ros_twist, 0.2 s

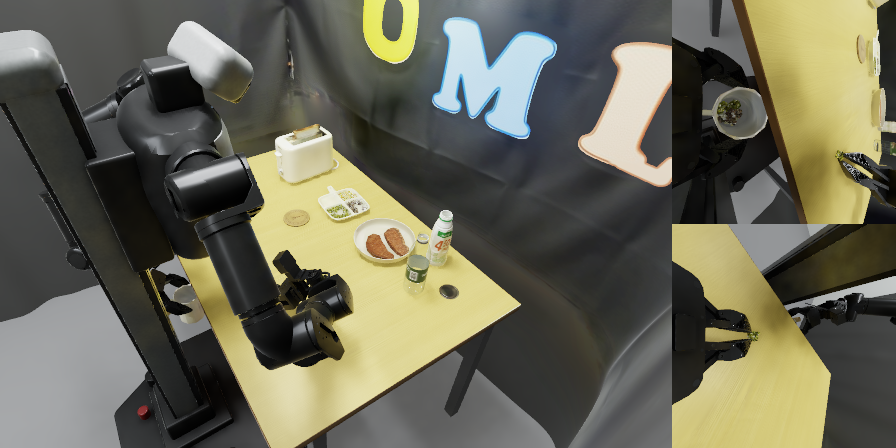R 103 -48 11, -47 69 -55, 83 56 0, 11. L -62 132 -85, 66 -24 -71, -34 -94 1, 80. Camera -121 -832 962, 41 64 -65, 85 -53 0

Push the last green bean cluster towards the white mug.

right_twist: {linear: {x: -0.028, y: 0.043, z: 0.001}, angular: {x: 0.00, y: 0.00, z: 0.02}}
right_gripper: {position: 0.011}
left_twist: {linear: {x: 0.000, y: 0.000, z: 0.000}, angular: {x: 0.00, y: 0.00, z: 0.00}}
left_gripper: {position: 0.039}
